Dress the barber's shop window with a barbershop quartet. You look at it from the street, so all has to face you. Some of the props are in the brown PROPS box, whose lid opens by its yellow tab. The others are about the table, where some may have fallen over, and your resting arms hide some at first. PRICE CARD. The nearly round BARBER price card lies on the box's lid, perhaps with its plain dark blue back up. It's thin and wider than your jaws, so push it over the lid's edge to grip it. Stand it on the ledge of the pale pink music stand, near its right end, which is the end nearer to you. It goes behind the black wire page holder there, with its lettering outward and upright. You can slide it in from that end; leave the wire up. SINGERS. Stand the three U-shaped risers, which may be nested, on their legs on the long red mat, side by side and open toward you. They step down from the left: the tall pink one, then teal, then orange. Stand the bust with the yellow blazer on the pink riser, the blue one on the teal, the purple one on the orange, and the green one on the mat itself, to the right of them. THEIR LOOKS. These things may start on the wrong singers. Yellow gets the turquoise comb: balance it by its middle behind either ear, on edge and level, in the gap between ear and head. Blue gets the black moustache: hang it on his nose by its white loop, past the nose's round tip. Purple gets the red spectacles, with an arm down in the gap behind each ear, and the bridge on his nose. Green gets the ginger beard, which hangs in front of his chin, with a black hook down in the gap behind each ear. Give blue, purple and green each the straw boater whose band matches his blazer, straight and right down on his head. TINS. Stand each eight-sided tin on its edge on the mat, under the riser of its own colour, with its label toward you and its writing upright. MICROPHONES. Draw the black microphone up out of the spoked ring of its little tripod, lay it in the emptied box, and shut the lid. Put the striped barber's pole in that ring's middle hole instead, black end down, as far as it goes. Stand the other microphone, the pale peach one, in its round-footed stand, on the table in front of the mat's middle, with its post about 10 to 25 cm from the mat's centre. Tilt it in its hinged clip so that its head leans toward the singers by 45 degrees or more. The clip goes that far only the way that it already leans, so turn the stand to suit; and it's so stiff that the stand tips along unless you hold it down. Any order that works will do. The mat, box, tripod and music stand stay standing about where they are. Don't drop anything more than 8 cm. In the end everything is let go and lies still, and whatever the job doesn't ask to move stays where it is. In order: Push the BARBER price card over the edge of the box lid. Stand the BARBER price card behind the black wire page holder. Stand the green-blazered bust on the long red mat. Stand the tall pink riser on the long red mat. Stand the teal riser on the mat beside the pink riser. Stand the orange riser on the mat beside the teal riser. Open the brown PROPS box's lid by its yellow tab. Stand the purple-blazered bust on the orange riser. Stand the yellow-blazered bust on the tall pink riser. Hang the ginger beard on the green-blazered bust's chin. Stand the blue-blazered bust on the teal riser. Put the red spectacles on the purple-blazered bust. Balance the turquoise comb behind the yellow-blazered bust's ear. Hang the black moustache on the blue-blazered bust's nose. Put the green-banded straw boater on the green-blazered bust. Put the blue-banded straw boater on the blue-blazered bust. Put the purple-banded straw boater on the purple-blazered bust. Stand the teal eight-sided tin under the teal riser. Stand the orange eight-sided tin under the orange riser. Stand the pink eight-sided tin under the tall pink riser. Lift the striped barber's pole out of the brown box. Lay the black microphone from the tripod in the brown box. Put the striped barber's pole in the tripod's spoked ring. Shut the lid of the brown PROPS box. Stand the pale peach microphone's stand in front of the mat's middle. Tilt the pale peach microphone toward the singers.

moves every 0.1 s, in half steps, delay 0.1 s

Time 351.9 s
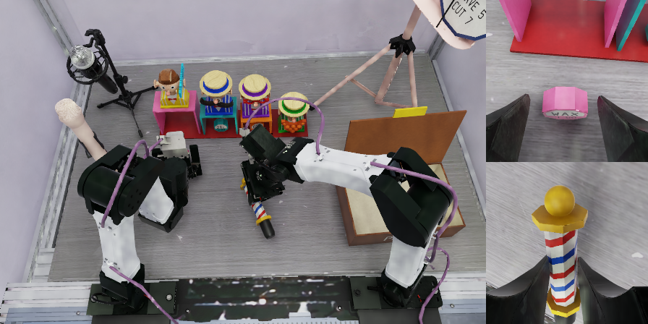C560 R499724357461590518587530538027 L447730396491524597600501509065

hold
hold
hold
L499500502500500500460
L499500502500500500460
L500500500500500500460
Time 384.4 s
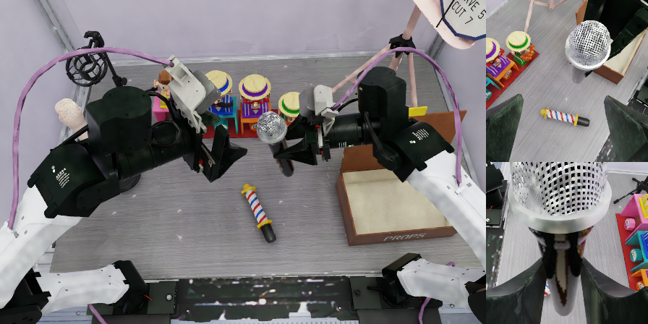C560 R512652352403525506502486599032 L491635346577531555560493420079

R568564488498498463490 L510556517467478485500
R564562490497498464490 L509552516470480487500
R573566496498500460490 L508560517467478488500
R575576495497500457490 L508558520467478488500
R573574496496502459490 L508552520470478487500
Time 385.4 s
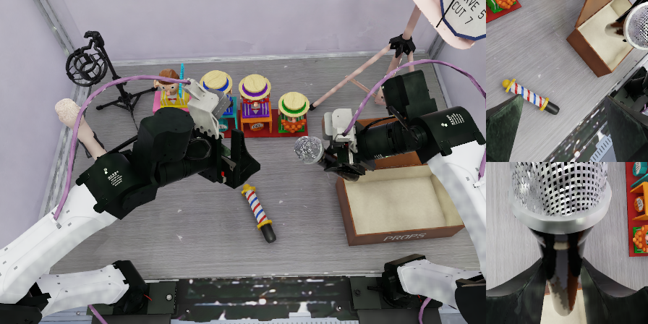C560 R536667351421560513501481598032 L494658349570545556571462441079

R577562494495500461490 L510564521468478490500
R581564494496502459490 L512568522465478491500
R583570491495502458490 L514572519463478490500
R578570487493502459490 L512564518466480489500
R583576484490502457490 L512570518465480488500
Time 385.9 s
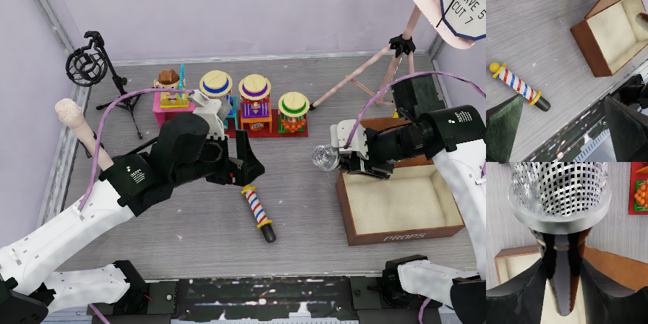C560 R551676353439577519500477597032 L496672352564554555577449461079

R586576483491502456490 L513570516465480488500
R580570484491502460490 L514562514467482488500
R586572483490502457490 L517568514465482488500
R588572484490502457490 L517570514463482487500
R582568485491502460490 L514564514466484489500
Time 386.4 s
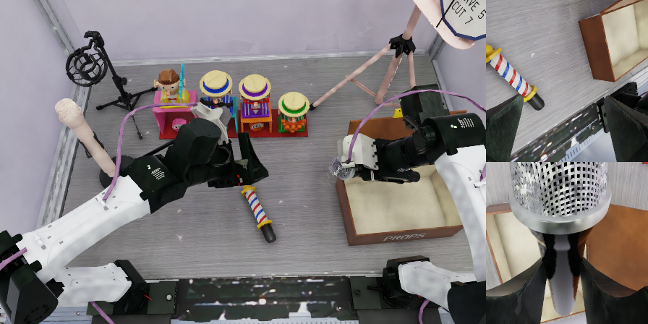C560 R563684352457588521499476597032 L498684354561561551578441478079

R584570486492502458490 L513568513463482490500
R588568491496502456490 L514568512465482488500
R581564494496500459490 L512564511466482489500
R578572495497500462490 L512574511462482489500
R572580497496500463490 L514576512460480488500
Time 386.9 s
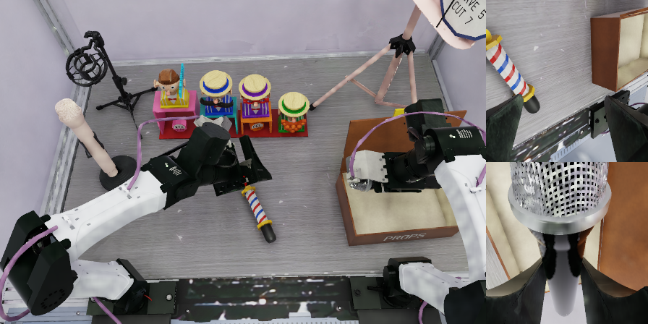C560 R576693351479595522497477597032 L500697356558568545576435498079

R561576495496500471490 L512566511466482489500
R541566496495500479490 L508566506468486493500
R524552500496498488490 L506556502473490497500
R513548499496498492490 L503552502477492499500
R509548494493498496490 L500552500477492502500
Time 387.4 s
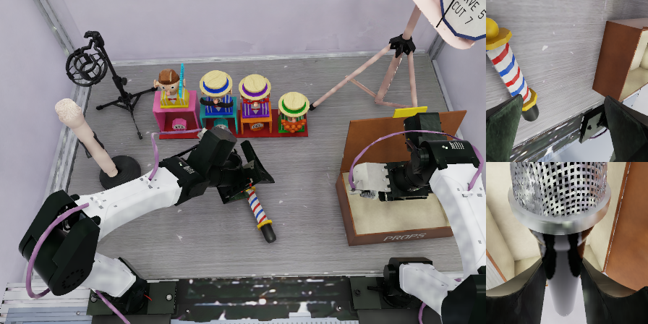C560 R584703351492597523495477597032 L502709358557573538574434516079

R508542491493498496490 L497544498480494501500
R508534488492498497490 L495536497483496503500
R506528487492498497490 L493532496486496503500
R507524486491498496490 L493532496487498506500
R506524484489498498490 L493532496487498506500
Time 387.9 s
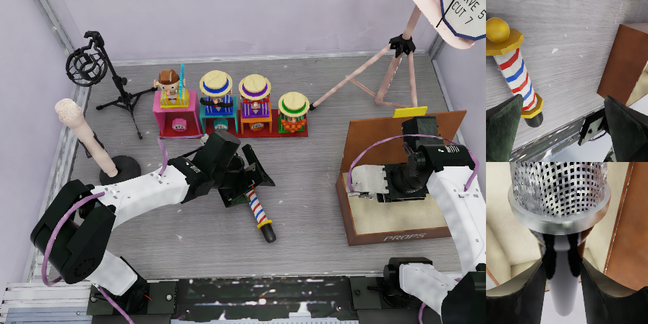C560 R584706353493597525495475597032 L502715358555576534574437522079

R505526482489498498490 L492534494487498506500
R504524483489498498490 L492532494487498506500
R503516488491498499490 L493524496488498504500
R503508495 L493520496491498503500
R502504497 L493516496491498503500
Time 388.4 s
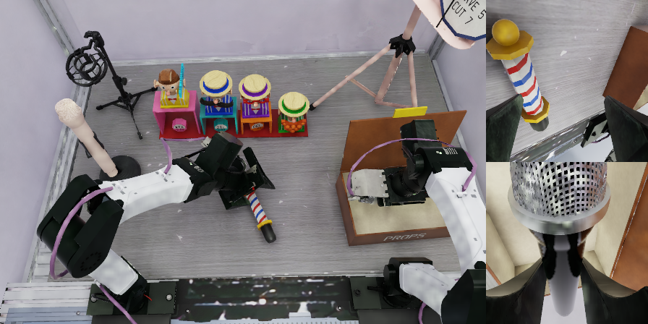C560 R585709351493598521494479597032 L502719357553579532576439524079

L492512497492498502500
L492512497492498502500
L493512496492498502500
L493510496492498502500
L493508496493500503500
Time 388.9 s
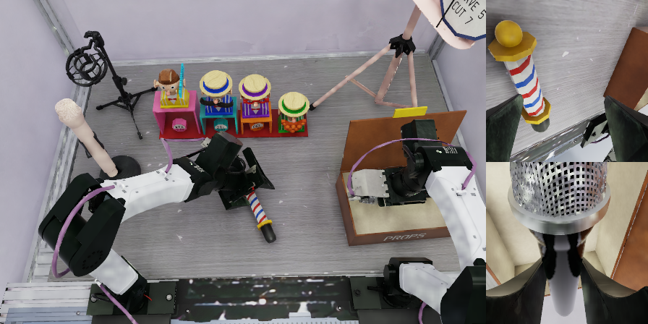C560 R585709351494598521493479598032 L502719357553579531575439526079

L494506494
L496504495
L498502496
hold
hold
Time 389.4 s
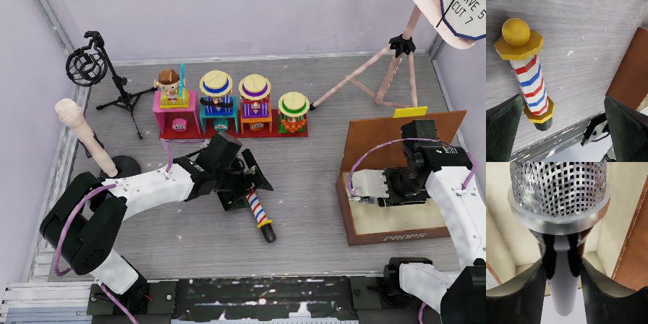C560 R585709350494598520493480598032 L501721357552580529576441527079

L502496501
L503496502
L502494504
L504494505
L504494505
L502494504
L502494504
L502494504
L502496504
L503496502
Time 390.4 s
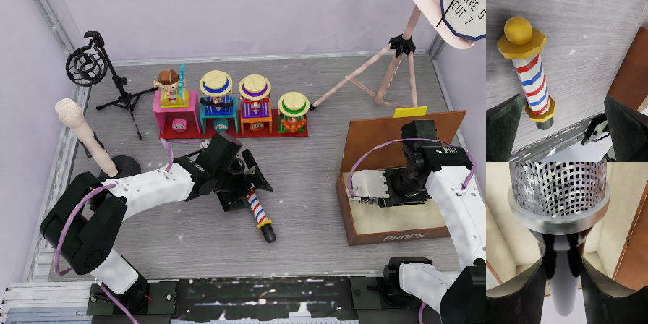C560 R585709350494598520493480598032 L501721357552581529576441528079

hold
hold
hold
R493524503 L497510493496500507477
R485548504503498499490 L496522488491500513477
R488572504 L491532484488500521482
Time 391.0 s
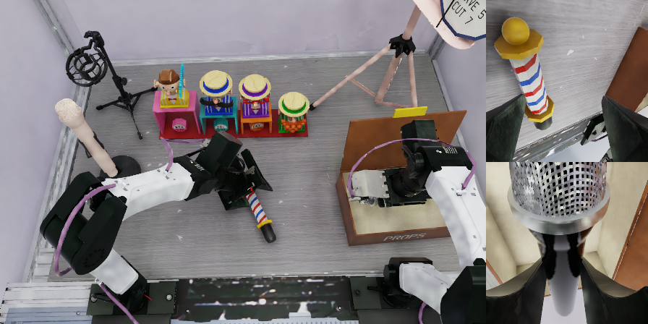C560 R585710350493598520493480598032 L501720357551581528576442528057

R492584504 L484540484485500526500
R501558513506504499490 L482534483488500521500
R501548520508504498490 L484532484490500522500
R503542521510504499490 L486530486491500521500
R503544514508504498490 L491528489491500521500
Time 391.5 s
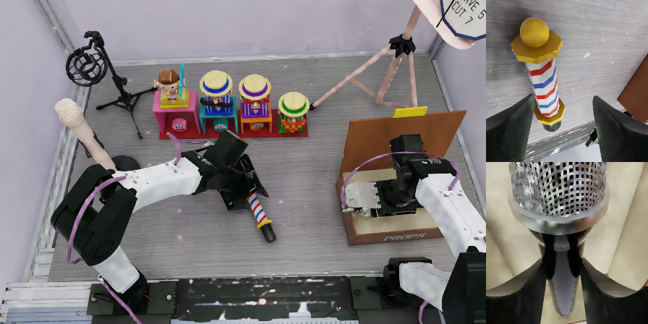C560 R583722350493598518492482598032 L500725356543588522582452532056

R503542509506504499490 L492530490491500521500
R502534511506504499490 L489528491491500521500
R504524512506504499490 L489524491493500517500
R503522509506504499490 L489522491493500517500
R503522507506504499490 L491522489493500517500
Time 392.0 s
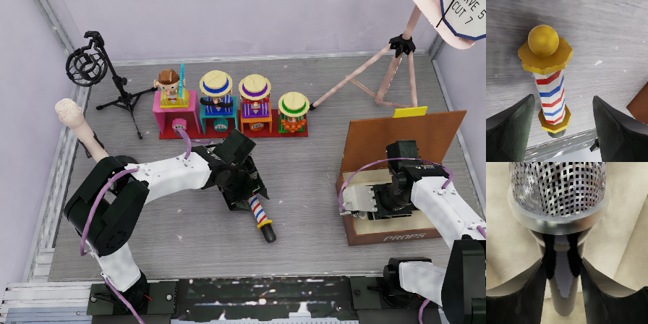C560 R583728350493598518492481598032 L500728356536592518585460534056

R502524504 L492522490493500517500
R503520502 L492526490492500519500
R503514502 L491528489492500519500
R503510502 L489524491493500517500
R503508499 L489518488496500514500
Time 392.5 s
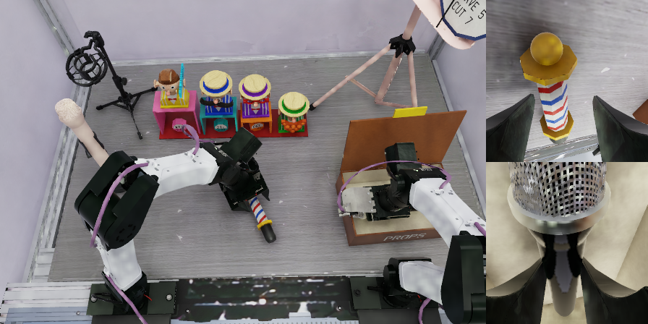C560 R583730351493598519492480598032 L500731356530594514587467535056

R504508498 L489512488498500511500
R504508498 L489508491499500509500
R503506499 L491508492499500509500
R502504501 L491508492500500507500
L493508493498500506500
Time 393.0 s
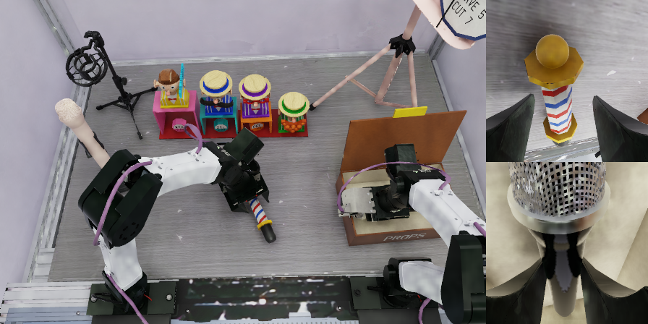C560 R584731351493598520493479598032 L500732355528595513588469535056

L494506494
L493506496
L497504498
hold
hold
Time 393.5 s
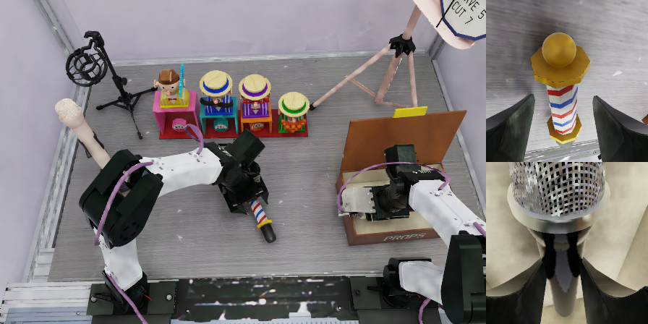C560 R584731351494598521493479597032 L499732354526596513589471535056

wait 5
R499500497498500499537 L498500499500500500460
R499500497498500499537 L498500499500500500460
R499500497500500500535 L498500499500500500460
L498500499500500500474
L498500499500500500474
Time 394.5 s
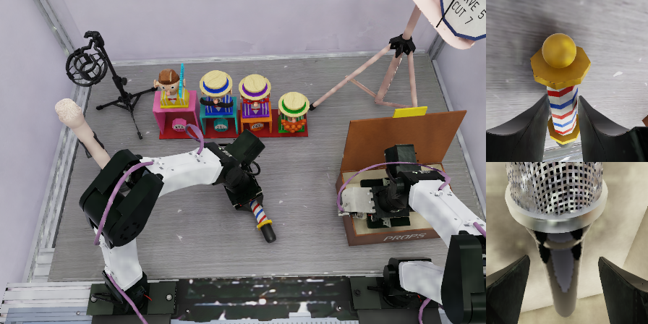C560 R584731351494598521494479598067 L499732355526596513589471535027

L498500499500500500474
hold
hold
hold
R501474503 L502484501505500496490
R501450503 L506468506507500493490
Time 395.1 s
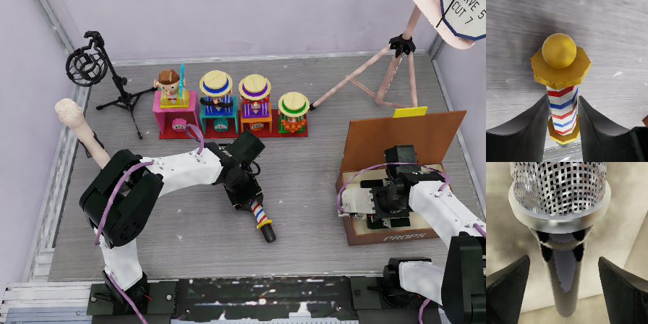C560 R584731350494598520494479598067 L499732355526596513589471535027

R503412502501504503500 L496436517516496491490
R506382506504510505500 L487404527526492491490
R508398496502520508500 L469388532531486497490
R509430479497528512500 L455390535531484504490
R509462465489532517500 L444406533528480512490
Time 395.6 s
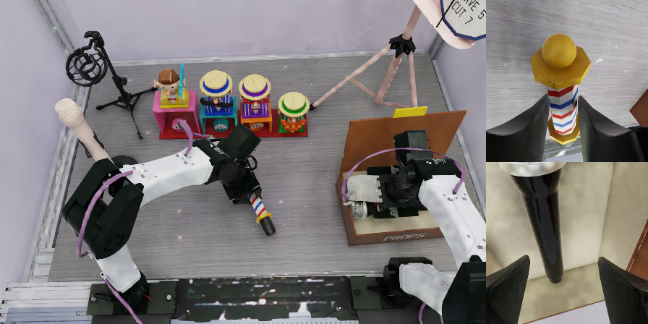C560 R585715351494597525499475597067 L497719357528593525587464533027

R505470467489534519500 L439414534526478515490
R503464481496536521500 L437408540530476516490
R501460488501536520500 L438400543532476514490
R498460492501536520500 L436396546534474513490
R498462492500536522500 L433398546534474513490
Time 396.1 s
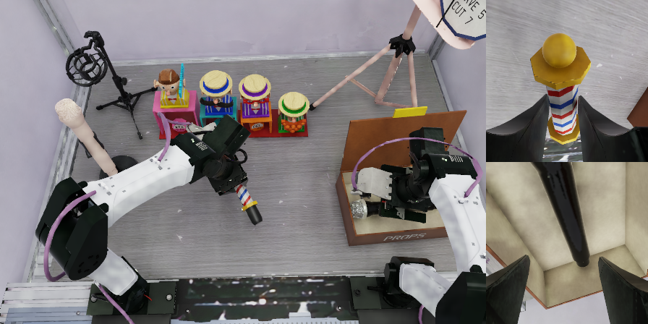C560 R588711346492598520519481596067 L488709360517591538588469537027

R499462494502534523500 L432404544533474515490
R498462496502536523500 L429404541533474515490
R497462498502536523500 L429402541535474516490
R496462499503534521500 L429404541534474513490
R496460502503536521500 L426402542536472515490
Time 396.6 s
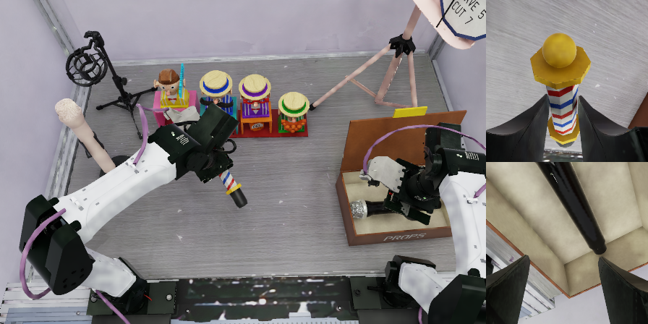C560 R589706343488597521542485589067 L476694365502584554586471542027

R496462502502536523500 L423400543538472516490
R495462504502534523500 L427406540535474516490
R497464505502536523500 L426404539537474517490
R496464507499536523500 L421402539538472518490
R494466508500534522500 L425406536537474517490
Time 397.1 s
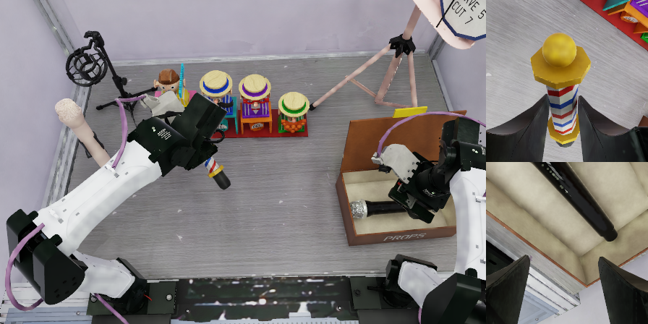C560 R591701342485596524561490579067 L466682370487574566584472547027

R495464511500534522500 L419402538539474517490
R495464511500536524500 L417398538540474520490
R495466511502534523500 L422406534538476518490
R496464514502536523500 L421400536540476520490
R494464516502536523500 L419398535540476520490
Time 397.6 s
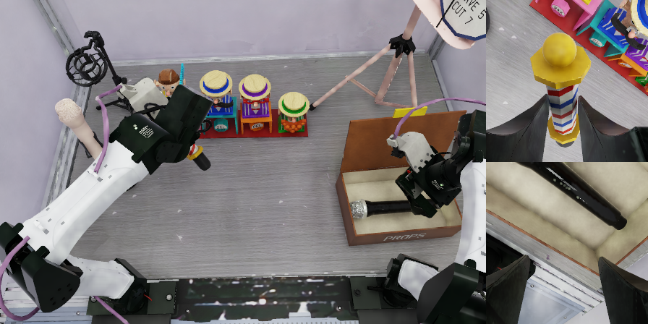C560 R592696342481595525576498565067 L455672374472561574581473553027

R494464516500534522500 L428402536539476517490
R497464519502536523500 L426394539544476517490
R495464518500538524500 L424392541545474518490
R495466518502534523500 L431398535542476516490
R494464523502536523500 L426398535544474517490
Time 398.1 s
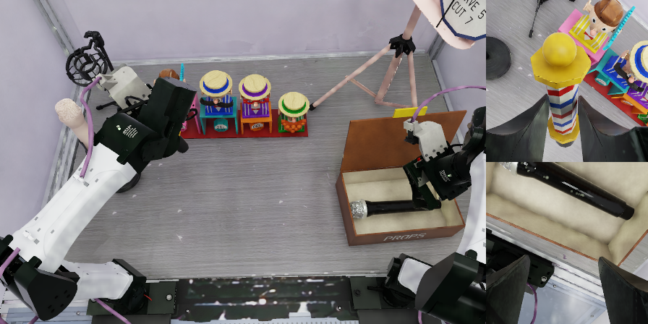C560 R592692343479594527587506549067 L445662379460547578578474556027

R493464524502538523500 L423398533545474518490
R494466523501534520500 L429410530542476516490
R495466526501538520500 L423414528541472518490
R497464527502540523500 L422414530542472521490
R497468527501536520500 L434426526535476516490
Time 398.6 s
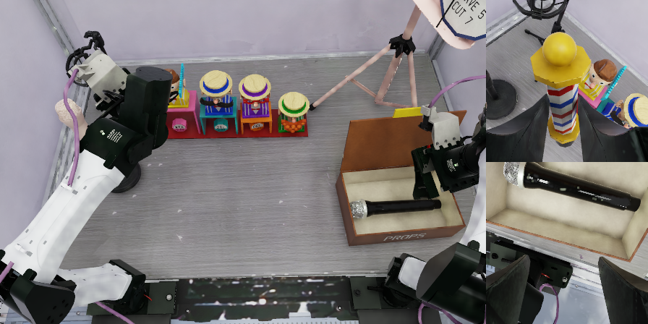C560 R592688344477593529594514531067 L434651384448528580575470559027

R497464529502538523500 L431422524538474516490
R496462531500542524500 L429414523542474516490
R497458537501548527500 L421410524545472518490
R498458539501552527500 L418408522545472518490
R495458543499554526500 L421404521548474518490
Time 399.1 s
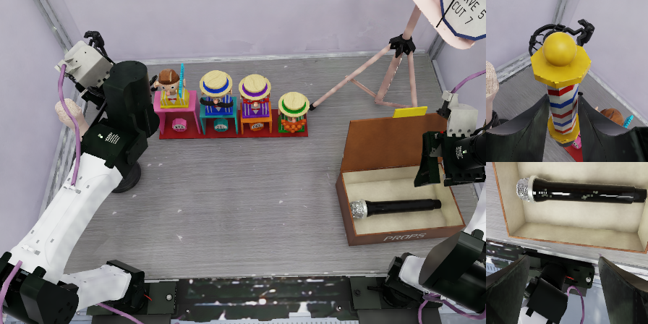C560 R593684348476592532597523507067 L422643390435508576571470564027

R494458544499554526500 L422404520548474518490
R496458545499554526500 L422412523549474521490
R495460547501554527500 L422418523547476524490
R495462547500554529500 L424428524544476525490
R495462550501556527500 L428430524543480526490
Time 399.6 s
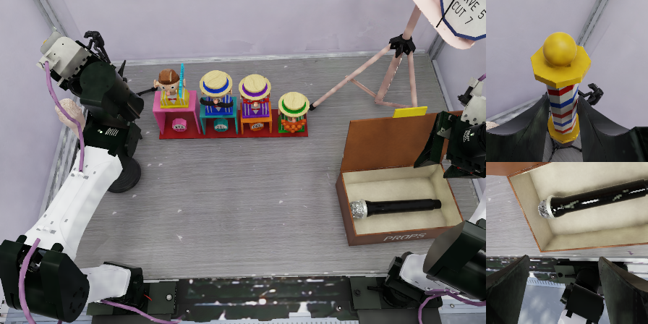C560 R593678353476590536590535474067 L405633395422483560562463570027

R498462554501556527500 L457454529532488521490
R499462555502556526500 L482480531518498517490
R500462558503556524500 L499482519511504512490
R502464562503556524500 L503478509511506509490
R503464564504554522500 L502474501512506508490
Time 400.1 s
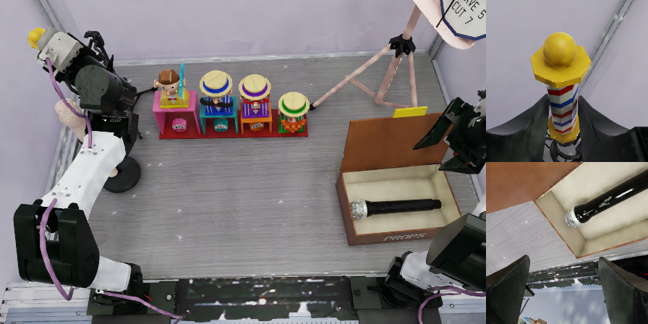C560 R592674358477589539571543444067 L399632400419474553559462571027

R505466568505554521500 L501476503510506507490
R505468568507554519500 L502480504507506507490
R508468568508556517500 L502482504507506507490
R509468569508556517500 L501484503506504506490
R515470568510554514500 L501490503504502505490
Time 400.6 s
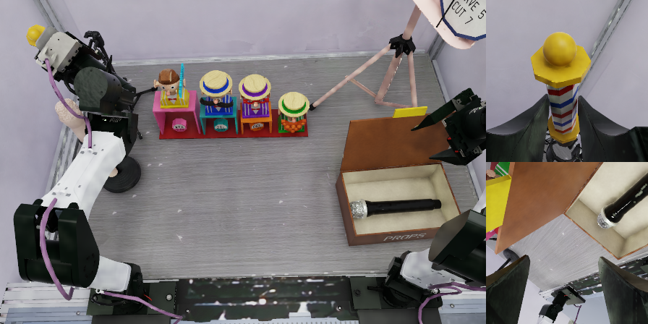C560 R590671365479588543545548425067 L400629400421471554561461569027

R516474559511542509500
R517478554510538507500
R517480550510534507500 L499504502
R515480549510534507500 L498504499
R516482544509528504500 L498504499
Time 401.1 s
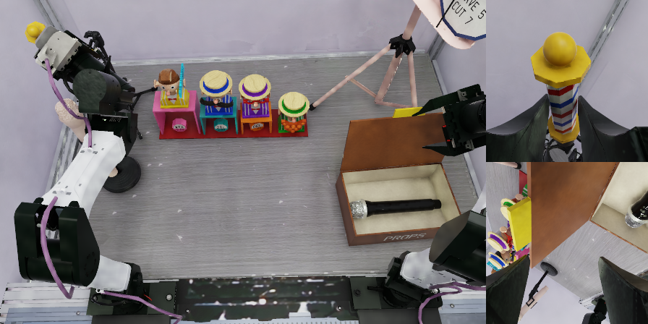C560 R590670370482586547523550417067 L400629401422469554562461568027

R516484544509528504500
R514484543509530504500
R517486540509526504500
R515488534509518501500
R515490527510512499500
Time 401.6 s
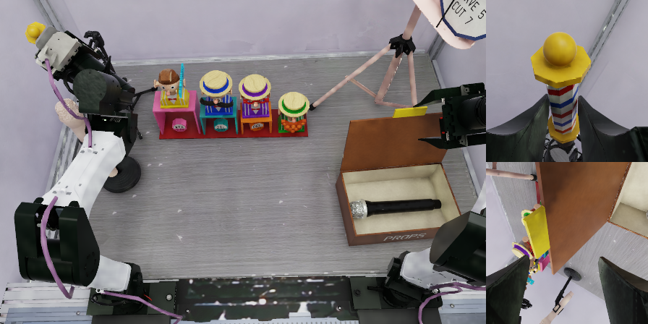C560 R590669374485586549509551414067 L400629401422469554562461568027

R513490523509506497500
R514492522511504495500
R513492521509504494500
R512494518508502496500
R509496511505502496500
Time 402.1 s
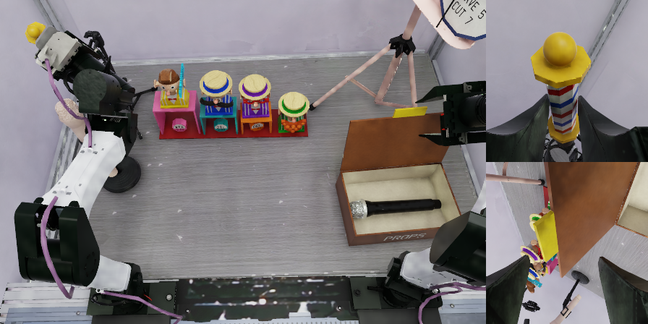C560 R591668375487585552506553415067 L400629401422469554562461568027

R504498505
hold
hold
hold
hold
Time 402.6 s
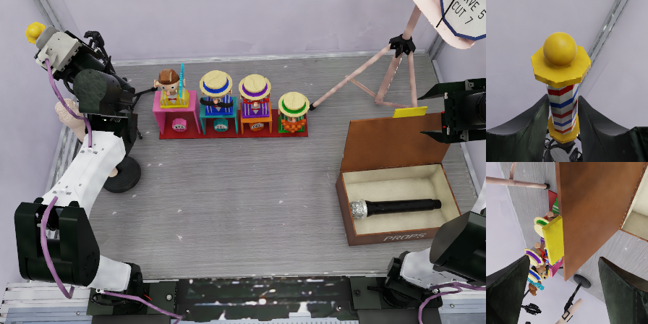C560 R592668377488584554507555416067 L400629401422469554562462568027

R502514518505502496519
R504526534512506493519
R505528539514506490514
R504522534513506492500
R504510529513504492500
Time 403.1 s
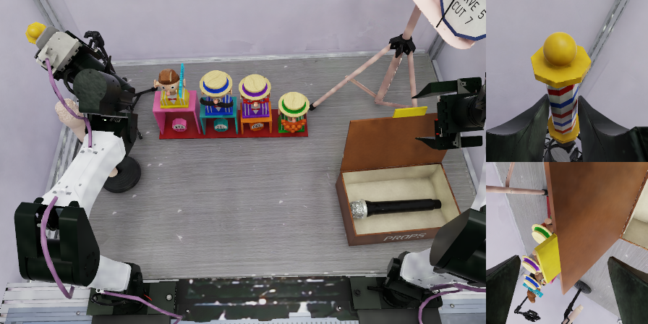C560 R592674380490583554506555417086 L400629401422469554562462568027

R503506521512504493500
R498510513507500497500
R497508505503500499500
R496508502500498500500
R494510498499498502500
